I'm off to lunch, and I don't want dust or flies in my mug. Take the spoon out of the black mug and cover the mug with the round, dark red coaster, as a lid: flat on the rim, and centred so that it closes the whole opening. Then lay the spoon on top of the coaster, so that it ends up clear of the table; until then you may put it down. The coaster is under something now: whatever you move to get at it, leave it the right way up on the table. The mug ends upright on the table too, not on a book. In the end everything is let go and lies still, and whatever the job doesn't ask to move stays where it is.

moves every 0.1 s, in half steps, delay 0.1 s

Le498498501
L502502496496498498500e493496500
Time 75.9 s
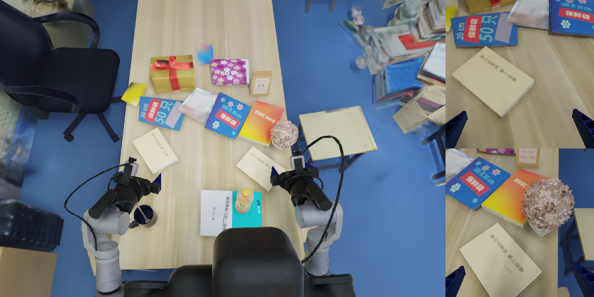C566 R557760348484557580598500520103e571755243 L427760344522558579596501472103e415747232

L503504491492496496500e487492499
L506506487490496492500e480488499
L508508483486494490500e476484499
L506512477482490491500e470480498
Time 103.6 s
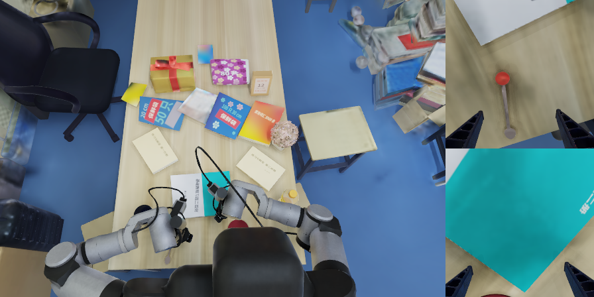C566 R502811318484598515570500571089e569734286 L454793291504599513595500468078e393716258

R524440529 L500500500500500500519
R525452538 L514502500500500500507
R530462552 L527502501
R535468561 L534502501
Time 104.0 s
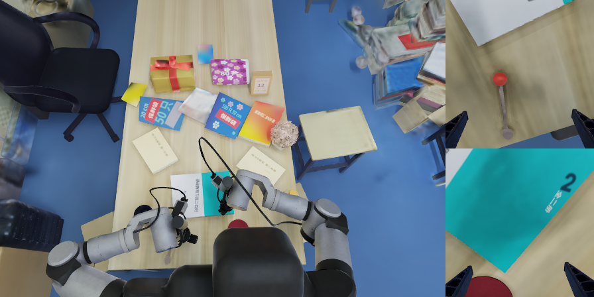C566 R506800325484598515569501572089e573730290 L456793290504599513595500468102e394718259

R524482537 L521502503
R524480537 L535504503
R528474546 L553506504e541524540
R536466562 L569506502502500499500e549524549
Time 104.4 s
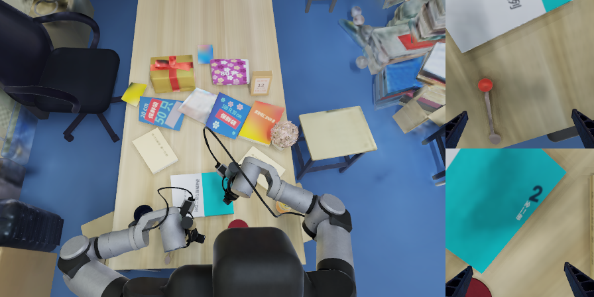C566 R511795334484598515569501572089e574725293 L463794291504599513595500469102e400723264

R524480537 L538504503
R524480537 L540504502
R528474546 L553506504
R536466562 L569504502502500499500e558512548
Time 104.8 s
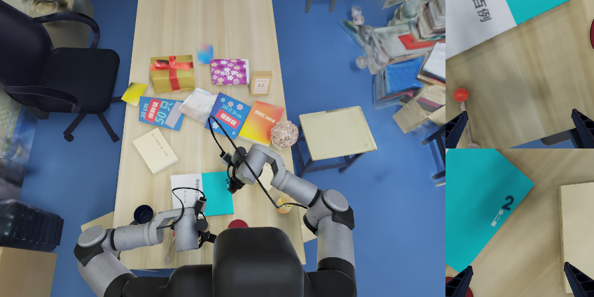C566 R516790343484598515569500572089e574721295 L473795291505599514595500469102e408727271

R524480537 L540504502e531490539
R517488522 L541504504
R513490520 L557506503
R515486523 L569506502502502499500
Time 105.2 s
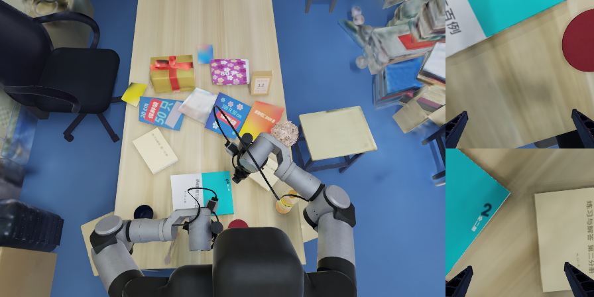C566 R520786350484598515570500572089e574717298 L484796291505599514595500469102e418728279

R510492512 L565506505e564494542
R507498503 L564506503e566484545
R504502499 L560504508504500502500
R504502499 L538504503
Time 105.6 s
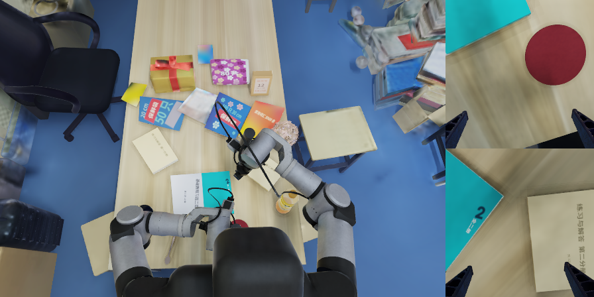C566 R521784353484598515570500572089e573715298 L498797292506599515595499468102e431728285

L530504502
L528504503e530478523
L530504502e529472526
L522502507
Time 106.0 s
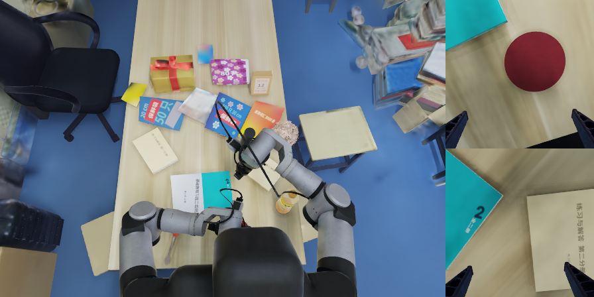C566 R521784353484598515570500572089e573715298 L506797292505599515595500469102e439728289

L520502501
L516502502
L513502501e512480514
L511502502e511476517
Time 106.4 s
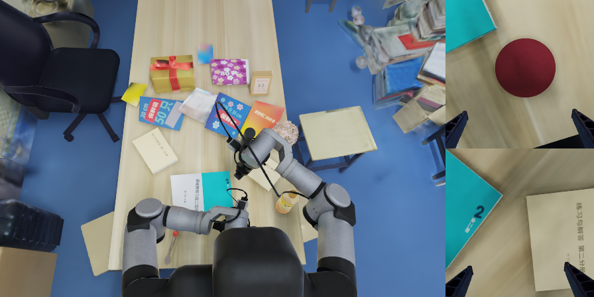C566 R521784353484598515570500571089e574715298 L509798292505599516595500469102e443726291

Re501490504 L511500505
Re501490504 L510502501
L510502501
L506502501
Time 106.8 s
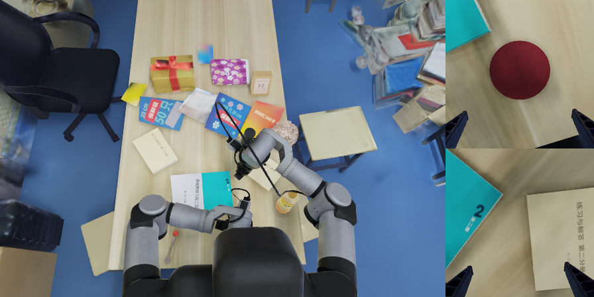C566 R522784353485598515570500572089e574714299 L512798292505599516595500469102e446723293

Le502488506
Le500488507
L498500504
hold
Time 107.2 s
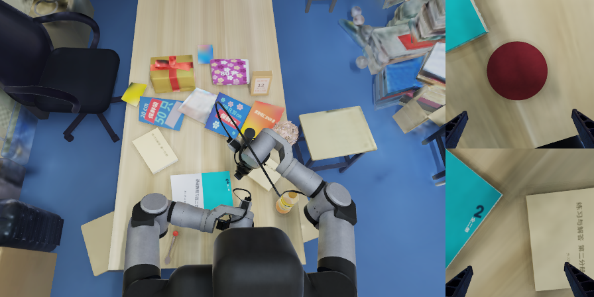C566 R521785353485598515570500572089e574714299 L512798292505599516595500468102e446722293

hold
L500522507
L502542513
L501558512
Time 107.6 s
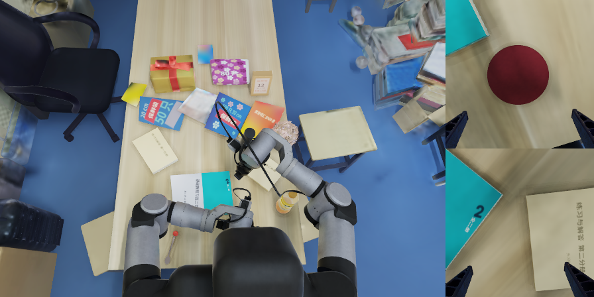C566 R521784353485598515570500572089e574714299 L512800294505599516595500469102e446723293

L502558511
L500550507
L500540507
L501522504
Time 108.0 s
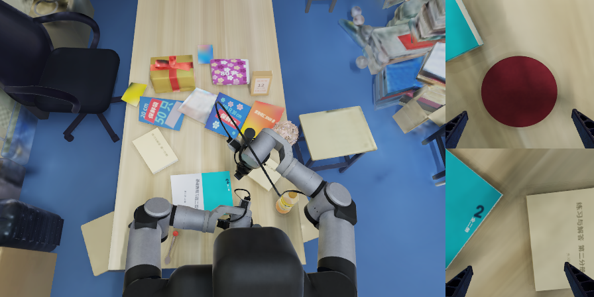C566 R521784353485598515570500572089e574714299 L513811296505599516595500469102e447726291

L500518500
L502520499
L501522497
L502518499
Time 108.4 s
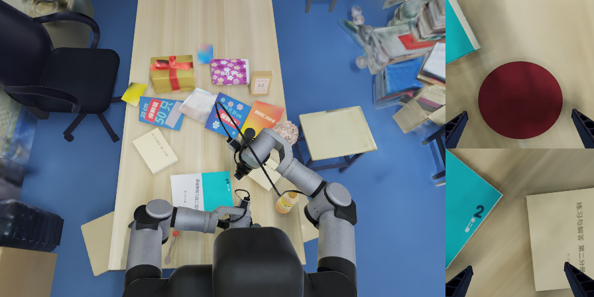C566 R521784353485598515570500572089e574714299 L513815297505599516595500469102e448728290

L502514499
L500512500
L502512499
L502512499
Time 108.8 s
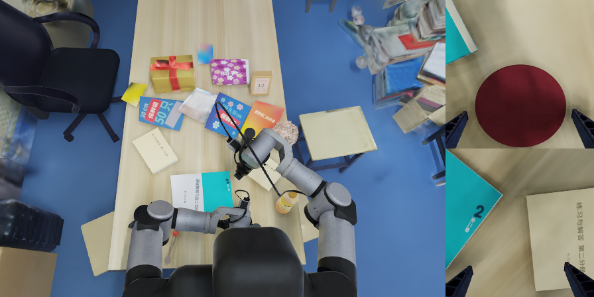C566 R521784353485598515570500572089e574714299 L513818297505599516595500469102e448729289

L501510497
L501506497
L501504497
L499504496
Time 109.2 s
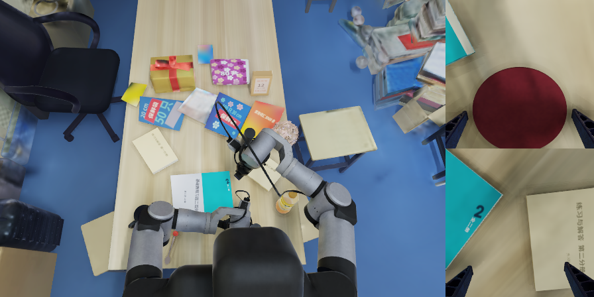C566 R521784353485598515570500572089e574714299 L513819297505599516595500469102e449729289

L498504497
L498504497
L498504497
L498504497
L498504497
L498504497500502500460
L498504497500502500460
L498504497500500500460
L499504496500500500460
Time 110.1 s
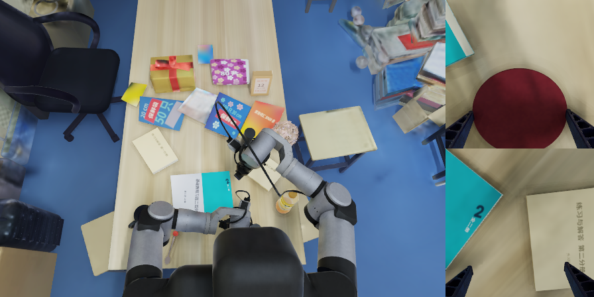C566 R521784353485598515570500572089e574714299 L513819297505598517595500468090e449729289

L499504496500500500460
L497484495
L497462495
L478438503
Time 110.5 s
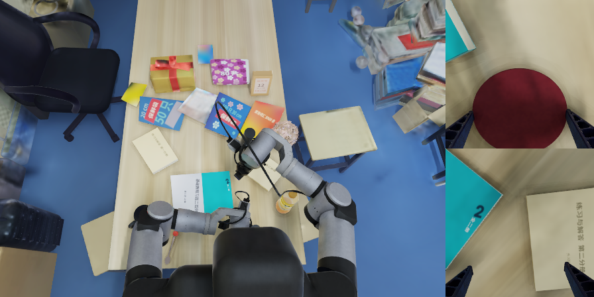C566 R521784353485598515570500572089e574714299 L512817296505599516595500469090e447729289

L457428507
L439450509
L438472508
L440484504
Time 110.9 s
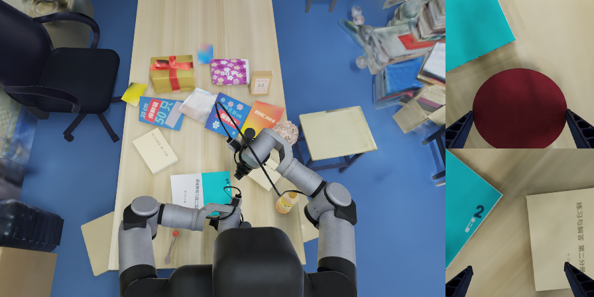C566 R521784353485598515570500572089e574714299 L502807298505598517595501469090e437723291

L439486502
L435486503e431486479
L437486503e436486475
L442486503
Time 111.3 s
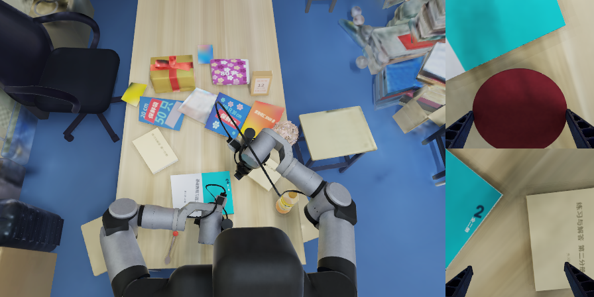C566 R521784353485598515570500572089e574714299 L488804299505598517595501469090e423719288

L438484505
L438486505
L438486505
L436486504
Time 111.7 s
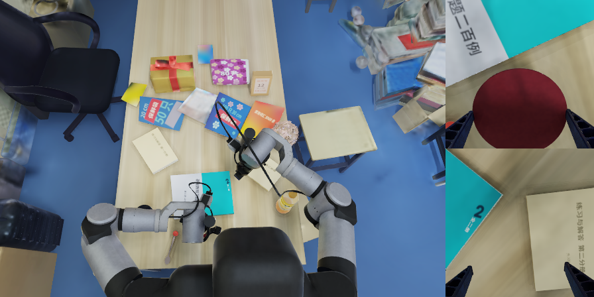C566 R521784353485598515570500572089e574714299 L475802300505598517595500469090e411713283

L438486505
L438486505
L434486505
L438486505e457470457
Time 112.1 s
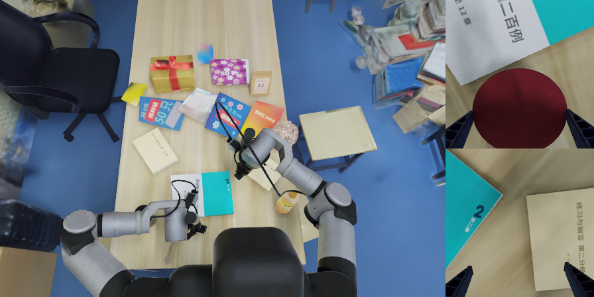C566 R521784353485598515570500572089e574714299 L462799300505598516595500468090e401706276

L438486505e461470456
L436486504
L437488506
L440488506
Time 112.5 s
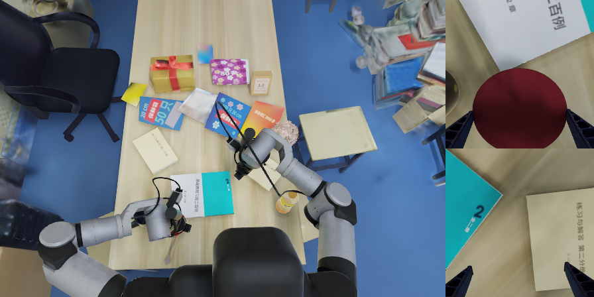C566 R521784353485598515570500572089e574714299 L448797301505599516595500468090e392698268

L433486508
L433486508
L435488507
L435488507
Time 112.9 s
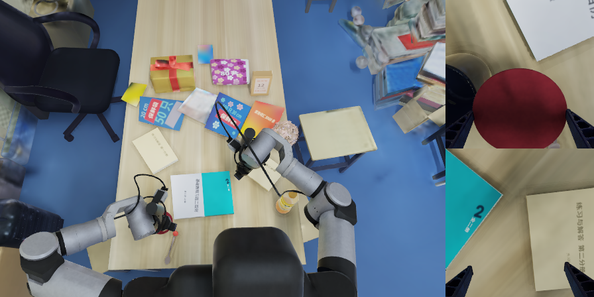C566 R521784353485598515570500572089e574714299 L435794302506598516595500468090e388690260

L438488508
L463492505
L472494504
L472494504
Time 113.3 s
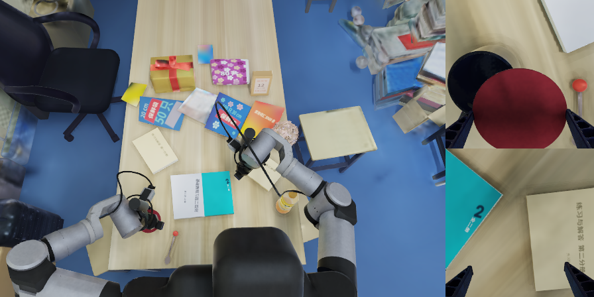C566 R521784353485598515570500572089e574714299 L425792303505598517595500468090e386684255

L467494505
L475494502
L479496502
L484498501
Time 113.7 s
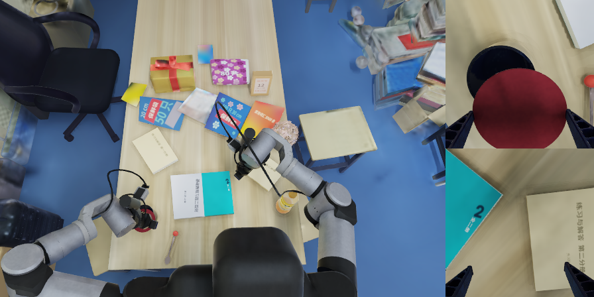C566 R521784353485598515570500572089e574714299 L419791304505598517595500468090e385681253

L488498501
L489496502
L489496502
L489498502
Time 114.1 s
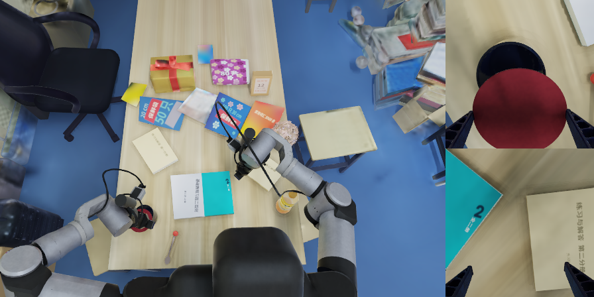C566 R521784353485598515570500572089e574714299 L417791304505598517595500469090e385680252

L489498502
L494498502
hold
hold
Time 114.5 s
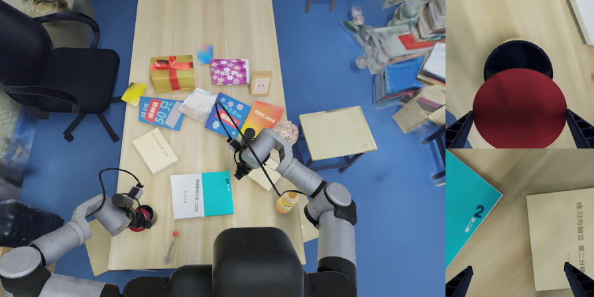C566 R521784353485598515570500572089e574714299 L415791304505598517595500469090e385680251

hold
L505508516
L508516526
L509518528
L503510519
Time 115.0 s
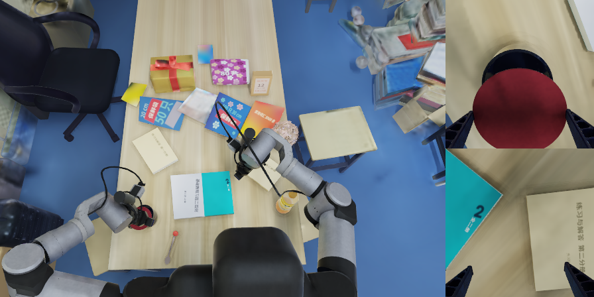C566 R521784353485598515570500572089e574714299 L416793306506598516595500469090e386682254

L502510513
L502512511
L503514508
L502512506
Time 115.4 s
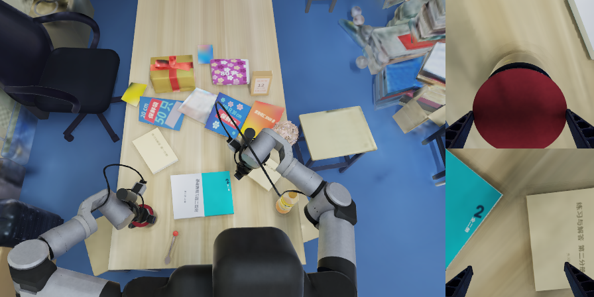C566 R521784353485598515570500572089e574714299 L416795309505598517595500468090e386685256

L502512506
L503510505
L502510503
L501510504
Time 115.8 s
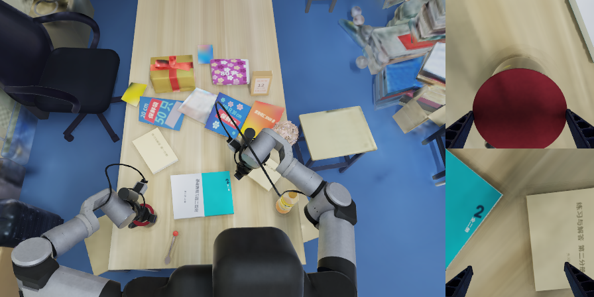C566 R521784353485598515570500572089e574714299 L417797310505598517595500468090e386687257

L501508502
hold
hold
hold
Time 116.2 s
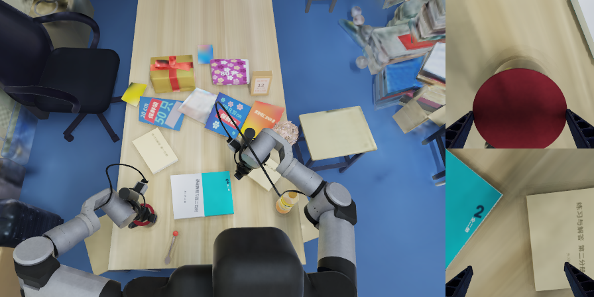C566 R521784353485598515570500572089e574714299 L417798311505598517595500469090e387688258

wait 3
L500500500500500500514
L500500500500500500514
L500500500500500500512
hold
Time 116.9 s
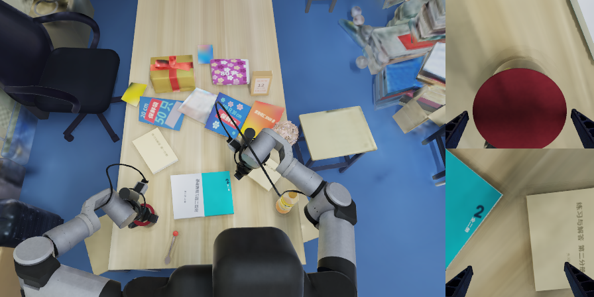C566 R521784353485598515570500572089e574714299 L417799311505598517595500469101e387688258

hold
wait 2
L500480500
L502460499
L522456486500500500500
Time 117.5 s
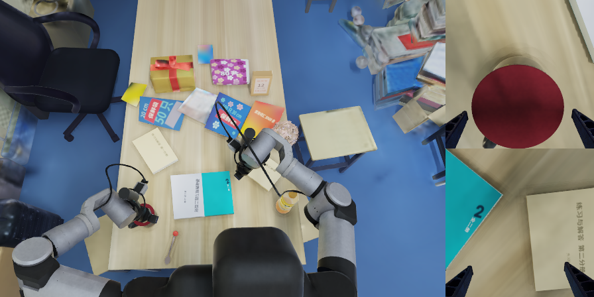C566 R521784353485598515570500572089e574714299 L417796310506599516595500469102e386687257

L543466467498498501500
L539478469
L541492471497500499500
L547504462497498502500
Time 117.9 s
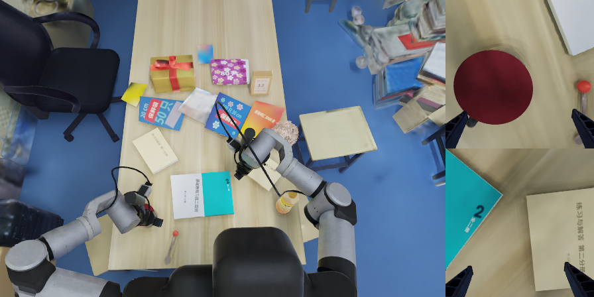C566 R521784353485598515570500572089e574714299 L423791304505599515596500471102e386684256

L551508461496498501500
L552510459
L549510458497498502500
L548510456
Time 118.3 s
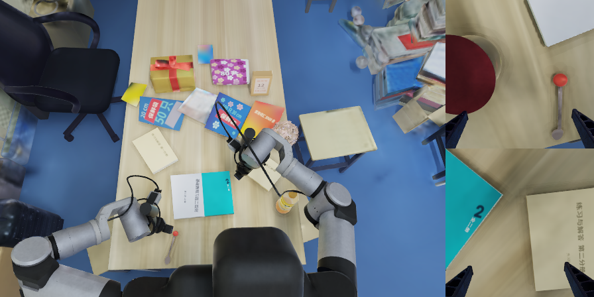C566 R521784353485598515570500572089e574714299 L433792297503599513596500473102e387687258

L528504477
L520504480497498499500
L521504481
L524504479
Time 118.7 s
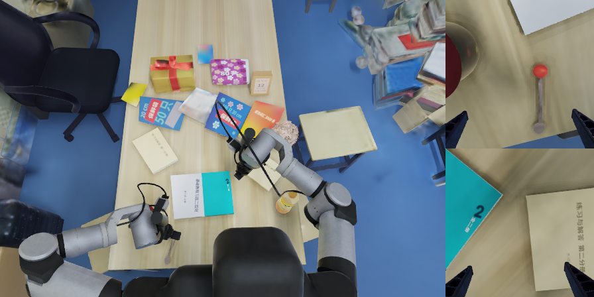C566 R521784353485598515570500572089e574714299 L439794292503599512597500474102e388691260

L518504483
L514504486498500501500
L511502488
L509500492
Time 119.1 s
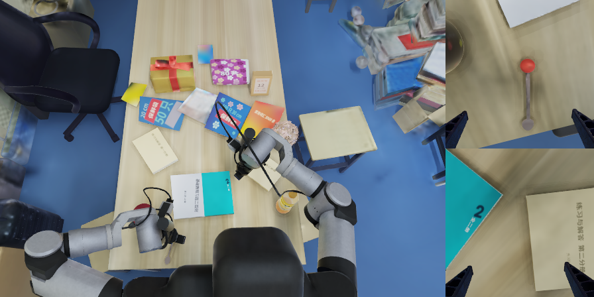C566 R521784353485598515570500572089e574714299 L443795289503599511597500475102e389693262

L507500493
L506502491498498501500
L508502490
L507502493
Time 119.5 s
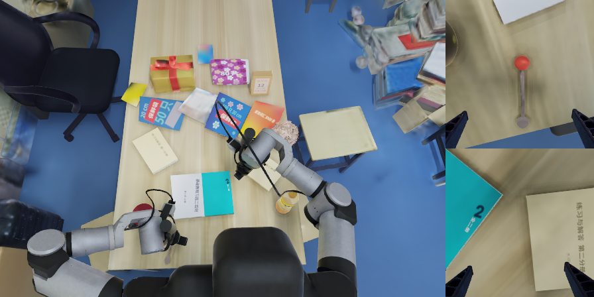C566 R521784353485598515570500572089e574714299 L445795287503599511597500475102e389695263

L502500496
L499500498
Le498508494
hold
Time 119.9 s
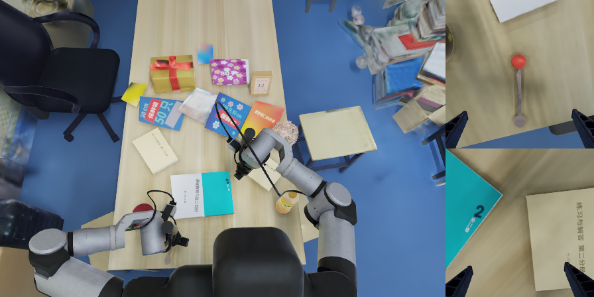C566 R521784353485598515570500572089e574714299 L446795286502599510597500475102e389696263

hold
hold
hold
L501522509500500500460
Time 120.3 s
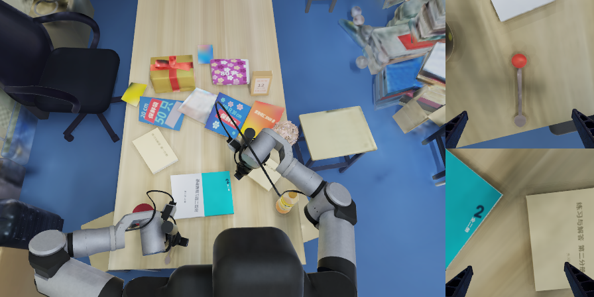C566 R521784353485598515570500572089e574714299 L446795286502599510597500476102e390697263

L504544517500500500460
L503560519497500499460
L502560518498500501476
L501552516500498500488
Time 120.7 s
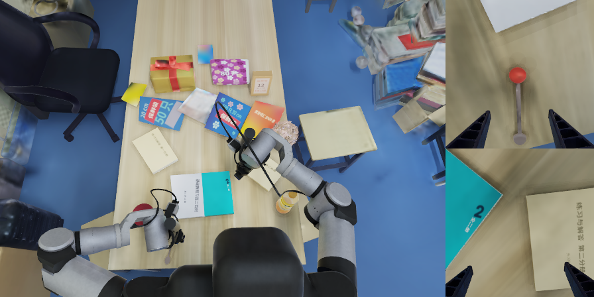C566 R521784353485598515570500572089e574714299 L447804290503599510597500475053e392702265

L502542511
L499524506
L499520503
L499522503
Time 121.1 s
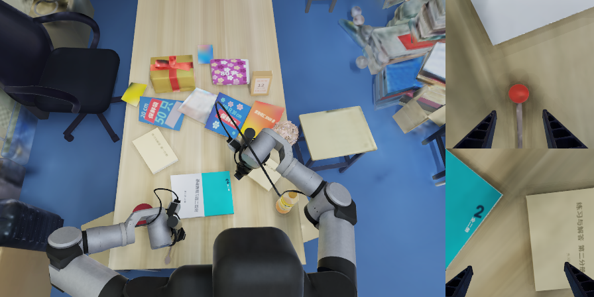C566 R521784353485598515570500572089e574714299 L447811292503599510597500475046e394707266

L498524501
L498520501
L500516500
L500512500
